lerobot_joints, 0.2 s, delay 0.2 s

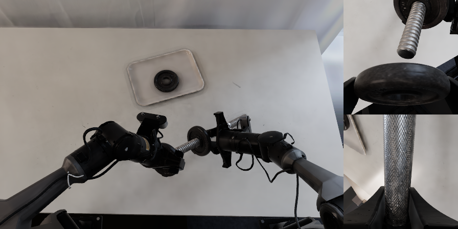R joints 14 88 -35 89 32 8, 271 -70 116, 32 67 -67, -80 -19 -58, 24. L joints -49 76 -59 -18 57 -20, 177 48 207, 5 -40 -92, -34 -87 36, 94. Camera -14 21 930, 41 1 -91, 1 -100 -1
{"right_j1.pos": 13.6, "right_j2.pos": 88.5, "right_j3.pos": -34.9, "right_j4.pos": 89.2, "right_j5.pos": 31.7, "right_j6.pos": 8.3, "right_grip.pos": 25, "left_j1.pos": -48.6, "left_j2.pos": 75.7, "left_j3.pos": -58.7, "left_j4.pos": -17.7, "left_j5.pos": 57.0, "left_j6.pos": -19.9, "left_grip.pos": 95}

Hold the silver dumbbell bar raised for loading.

{"right_j1.pos": 13.6, "right_j2.pos": 88.6, "right_j3.pos": -35.2, "right_j4.pos": 89.3, "right_j5.pos": 31.7, "right_j6.pos": 8.4, "right_grip.pos": 0, "left_j1.pos": -48.8, "left_j2.pos": 79.6, "left_j3.pos": -59.6, "left_j4.pos": -19.2, "left_j5.pos": 52.9, "left_j6.pos": -17.9, "left_grip.pos": 75}
